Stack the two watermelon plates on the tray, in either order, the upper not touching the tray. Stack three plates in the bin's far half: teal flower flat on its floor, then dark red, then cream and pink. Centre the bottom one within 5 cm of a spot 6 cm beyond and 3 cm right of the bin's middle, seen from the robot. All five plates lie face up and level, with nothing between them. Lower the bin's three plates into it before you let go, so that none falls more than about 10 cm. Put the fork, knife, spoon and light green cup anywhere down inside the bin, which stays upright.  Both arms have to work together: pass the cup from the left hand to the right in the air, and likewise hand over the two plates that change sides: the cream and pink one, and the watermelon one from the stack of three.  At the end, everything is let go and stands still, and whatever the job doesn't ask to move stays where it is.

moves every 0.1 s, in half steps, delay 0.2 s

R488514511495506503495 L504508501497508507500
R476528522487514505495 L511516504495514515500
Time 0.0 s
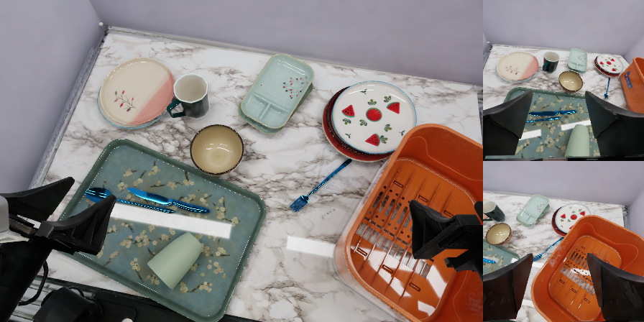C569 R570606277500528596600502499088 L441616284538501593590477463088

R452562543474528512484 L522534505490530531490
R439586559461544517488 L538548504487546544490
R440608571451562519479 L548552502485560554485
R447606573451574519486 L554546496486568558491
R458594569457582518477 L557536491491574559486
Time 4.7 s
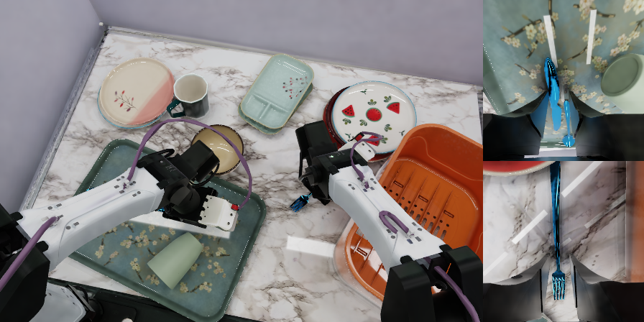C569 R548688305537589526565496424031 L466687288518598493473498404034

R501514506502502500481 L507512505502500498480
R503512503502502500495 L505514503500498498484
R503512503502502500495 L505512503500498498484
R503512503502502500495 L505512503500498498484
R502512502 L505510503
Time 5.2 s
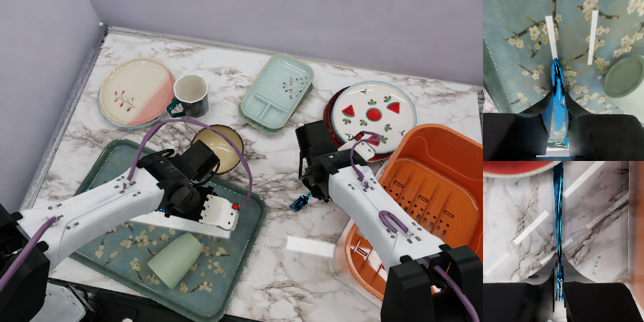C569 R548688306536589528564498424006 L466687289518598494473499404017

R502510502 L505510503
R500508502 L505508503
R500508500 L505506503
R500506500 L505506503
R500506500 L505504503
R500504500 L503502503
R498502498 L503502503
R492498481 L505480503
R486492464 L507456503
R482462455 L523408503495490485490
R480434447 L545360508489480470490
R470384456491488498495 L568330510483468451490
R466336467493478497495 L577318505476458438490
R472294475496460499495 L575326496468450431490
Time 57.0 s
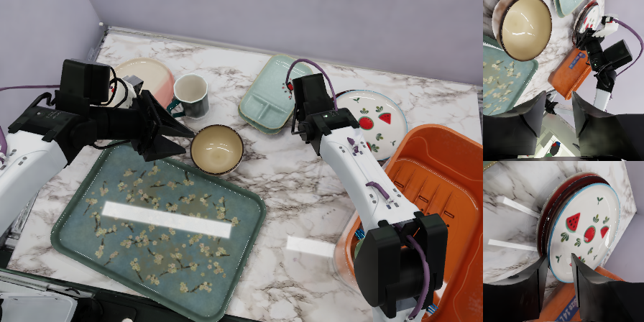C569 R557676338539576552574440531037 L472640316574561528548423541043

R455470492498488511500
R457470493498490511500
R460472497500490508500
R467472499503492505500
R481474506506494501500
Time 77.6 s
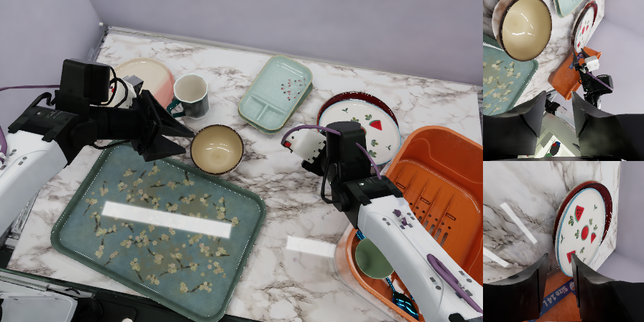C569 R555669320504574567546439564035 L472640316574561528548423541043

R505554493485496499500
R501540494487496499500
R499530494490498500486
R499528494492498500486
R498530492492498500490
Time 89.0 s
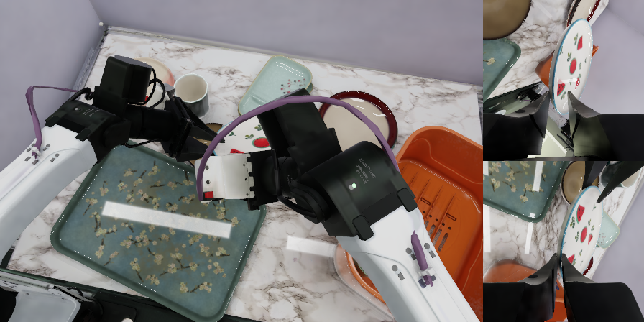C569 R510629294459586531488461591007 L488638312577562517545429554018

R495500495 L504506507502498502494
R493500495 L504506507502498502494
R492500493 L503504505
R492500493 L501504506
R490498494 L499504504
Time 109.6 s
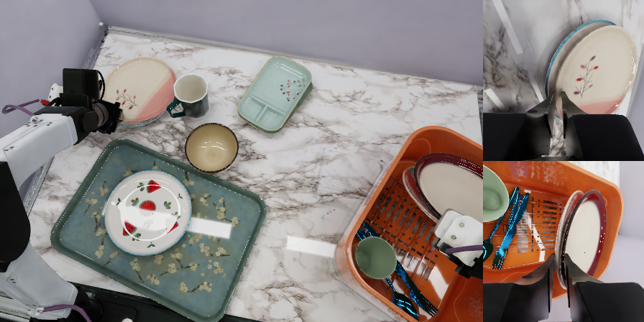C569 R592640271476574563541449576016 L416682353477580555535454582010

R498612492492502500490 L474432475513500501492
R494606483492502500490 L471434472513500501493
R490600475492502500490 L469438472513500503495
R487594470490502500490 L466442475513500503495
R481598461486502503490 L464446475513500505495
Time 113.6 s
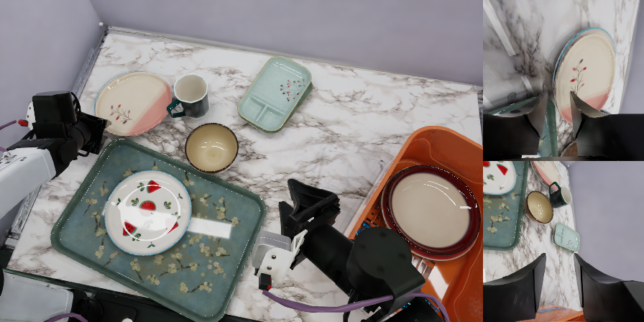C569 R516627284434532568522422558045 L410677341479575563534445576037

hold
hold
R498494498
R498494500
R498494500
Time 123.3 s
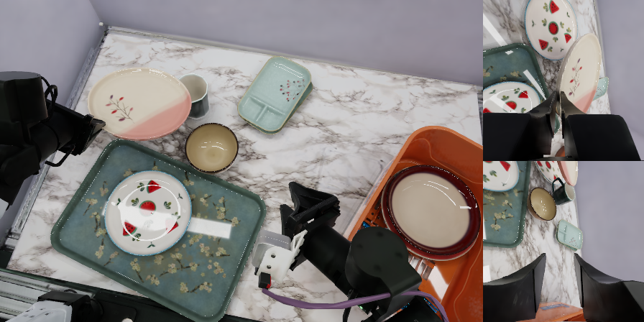C569 R516629284435534568522423559045 L431635323494571570553443563007

L624426503520534506495
L626442507516534507495
L626454505512534510495
L626458505510534510495
L626458505508534508495
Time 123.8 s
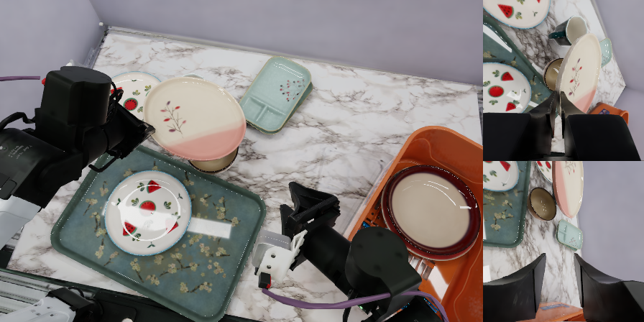C569 R516629284435534568522423559045 L458631318510572569573448544007

L616456507510530506495
L606458507509526504495
L577458507511518502495
L557456508510514498495
L529452512511504493495
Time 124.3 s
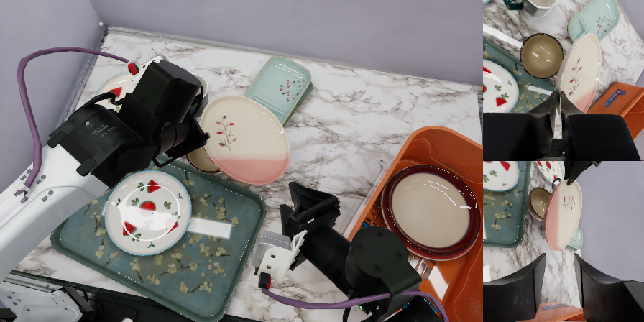C569 R516629284435534568522423559045 L482634316518578560588460526007

L511448514514500491495
L507446515516496488495
L505446515515496486495
L507446515515496486495
L508446517515496486495
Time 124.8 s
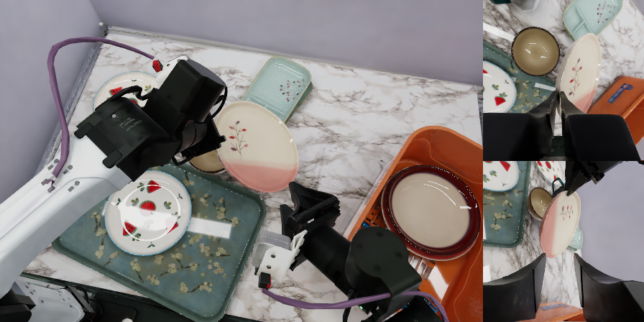C569 R516629284435534568522423559045 L487635315517580557591465522007

L508448517515496486495
L507456513513496487495
L504466509510496490495
L501472504508498490495
L500476502507498492495
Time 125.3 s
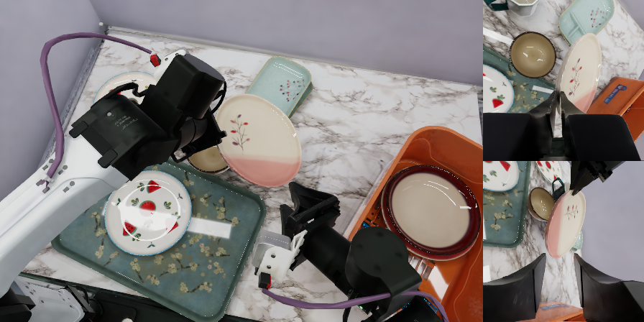C569 R516629284435534568522423559045 L488632317519578560590462521007

L500480502505498493495
L500490502
hold
L500508502
L500508500
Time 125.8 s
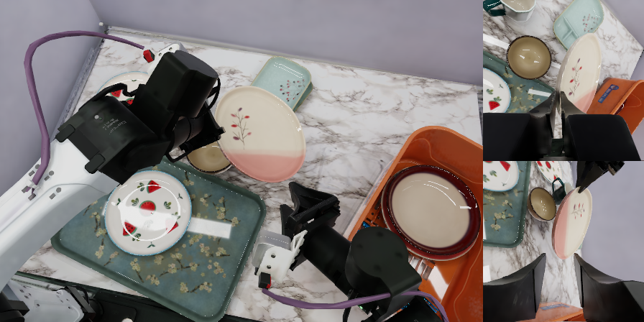C569 R516629284435534568522423559045 L488628317522574563588458520007

L500508500
L502508500
L500508500
L502508500
L500508500
L502508500
L502508500
R492514512501500506500 L502506500
R486528521503502514500 L502506500
R479540533504502518500 L500508500
R473544545503504522500 L500506500
R469528554505504521500 L500506500
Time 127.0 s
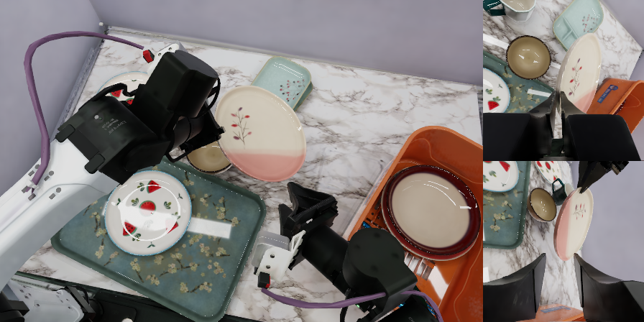C569 R515632284435532568523423559045 L488628317522574563588457520007

R468512560506502519500 L502506500
R469504562507502515500 L502506500
R471502562507502513500 L500506500
R480488548507502511500 L500506500
R487470536508502510500 L500504500
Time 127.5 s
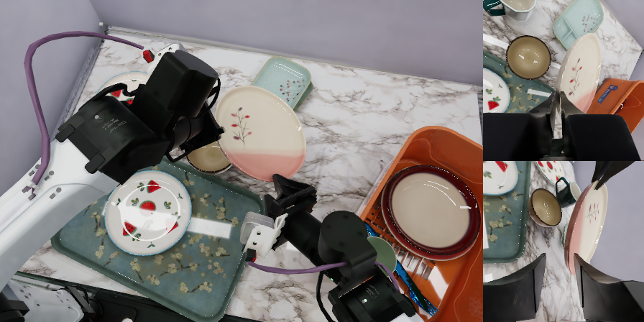C569 R510643292433530568527425560045 L488628317522574563588457520007

R493460524508502510500
R495460522508502510500
R494464520506502509460
R496468519504502509460
R498474517504502507468
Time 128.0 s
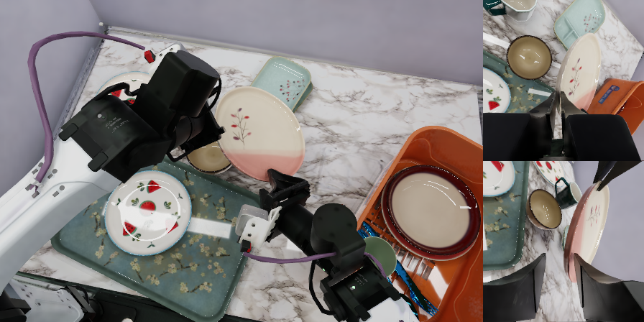C569 R509645295433528568528424559039 L488629317521575563588458521007

R496490509499500504489 L502496502
R497490507501502504489 L504496499
R497490507501502504489 L505496497
R499490504 L505498497
R499490504 L505498495
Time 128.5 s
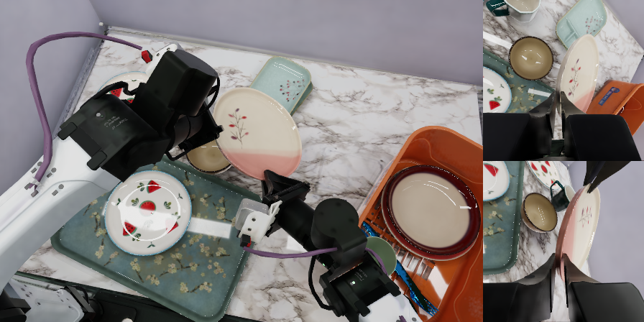C569 R508642297433526569530424558012 L487629318519575563588458522007

R498492502 L505498495
R500492502 L505500495
R500492502 L505500495
R500492502 L505500495
R500492502 L505500495
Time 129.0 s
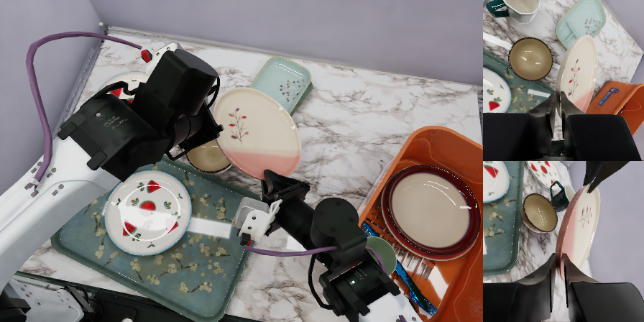C569 R508642298433526569531425558012 L487629318520575564588458522007

R500492502 L505500493
R500492502 L505500493
R498494502 L503500493
R498494502 L503500493
R498494502 L503500493
R498494502 L503500493
R498494500 L503502493
R498494500 L503502493
R498494500 L503502493
R498494500 L503502493
R498494500 L501502494
R500494500 L501500494498502500530
R500496502 L501500494498502500530
L499502494498500500525
R498488500508496498490 L472508510499490506500
R496484499510494498490 L460494503500486508500
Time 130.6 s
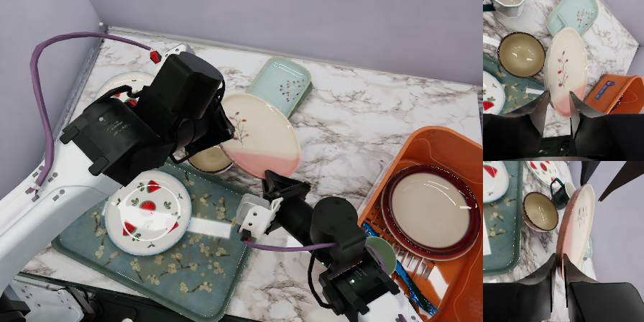C569 R509643298434527570534428560011 L491627315526574562588455516036

R496484499510494498490 L456476487500486508500
R509474496509496494490 L422470470499480506500
R525462494506500490490 L382472465499472506500
R561438487500508484490 L342524490499460506500
R594412481497516478490 L318582520496450509500
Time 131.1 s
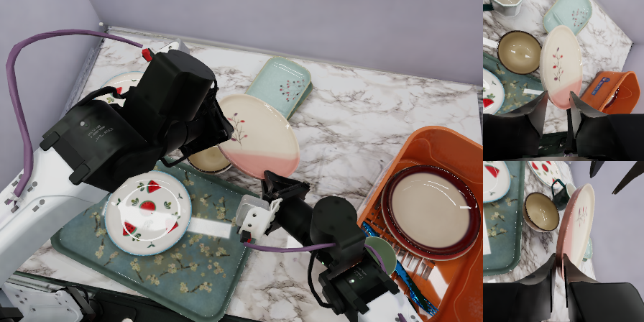C569 R508643298433528569531427561011 L489621312529571564586451515036

R625388472498522474490 L315630553492444510500
R642388464495524468490 L331644570493446508500
R652416454486524466490 L347636575498450502500
R656450445474524465490 L350624572502454500500
R659486434464526467490 L352612572505456497500
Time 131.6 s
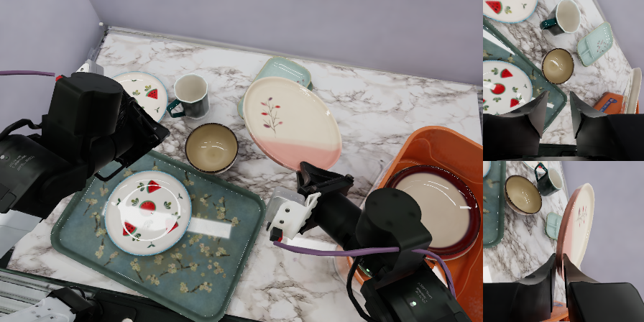C569 R525624296443533575529422556011 L458631315512571569578450538036

R657506424457524471490 L352610572508458498500
R654516417454522475490 L351616568506458499500
R649512414455520481490 L351624566504460499500
R645514415456518485490 L353632565500460500500
R638522418452516488490 L353636559498462500500
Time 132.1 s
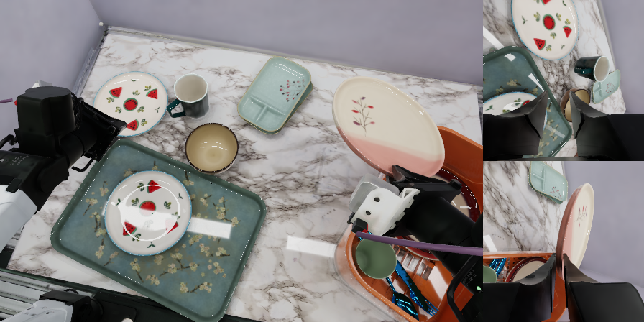C569 R558613289466550580529425560011 L430649328495567574560443556036

R625544425447512491490 L379614545498468500500
R613560428442510497490 L403594532498474500500
R577566434445504502490 L439566513497482503500
R548564440452500506490 L463552500495488503500
R508550453465494508490 L477550487490492502500
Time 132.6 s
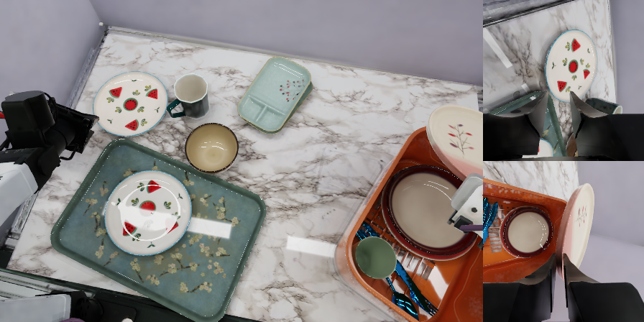C569 R591611279488568572534434567011 L408665340482565574547439565036

R489536461475494510490 L477554480486492501500
R482526467482496510490 L478560476482490502500
R484522473486498509490 L476562475482490502500
R486520474486500509490 L478558474482490502500
R486522474486500509490 L481542480486492503500
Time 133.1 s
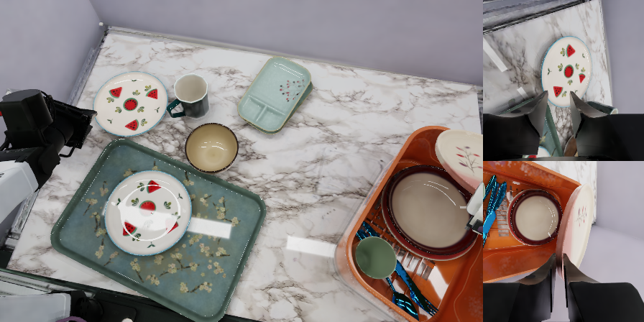C569 R596615275488576564532442575011 L407665342482563576546437563036

R486520474486500511490 L488516490493494504500
R489518480488500509490 L495502497
R491514486492500508490
R492508493495500505490
R496504499
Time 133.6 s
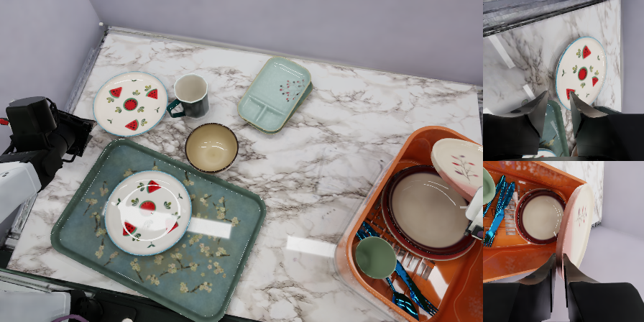C569 R595617272486579560533446578011 L404671339479567571545442568036

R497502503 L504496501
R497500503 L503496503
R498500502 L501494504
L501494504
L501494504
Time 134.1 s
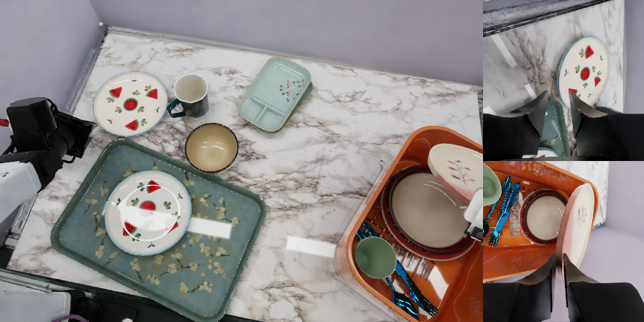C569 R594618272485580559534448579011 L404672338478568570544443569036

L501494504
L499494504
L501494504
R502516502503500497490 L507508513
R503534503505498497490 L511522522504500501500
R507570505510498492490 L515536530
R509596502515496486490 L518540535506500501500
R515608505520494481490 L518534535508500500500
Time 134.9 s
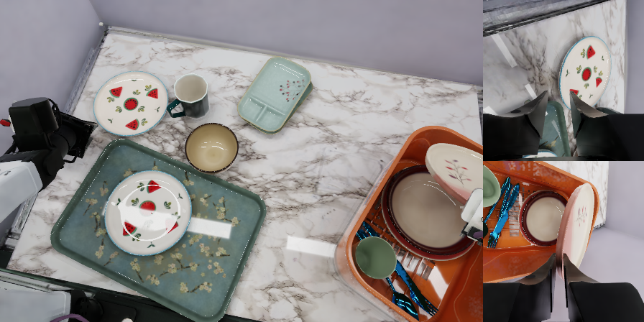C569 R594621272484579559534448579011 L404674339478569569545444570036

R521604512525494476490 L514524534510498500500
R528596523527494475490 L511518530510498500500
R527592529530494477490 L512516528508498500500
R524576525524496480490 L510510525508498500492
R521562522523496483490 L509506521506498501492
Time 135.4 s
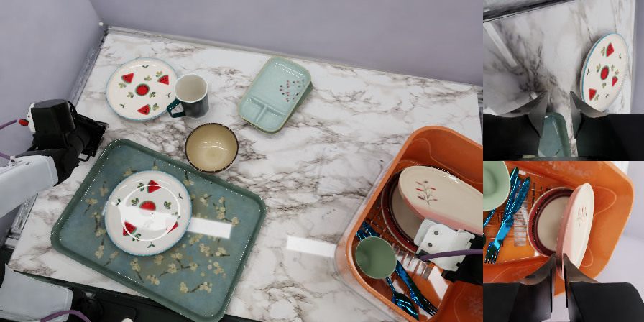C569 R593646269486578560531445578011 L407682343479569570545444569036

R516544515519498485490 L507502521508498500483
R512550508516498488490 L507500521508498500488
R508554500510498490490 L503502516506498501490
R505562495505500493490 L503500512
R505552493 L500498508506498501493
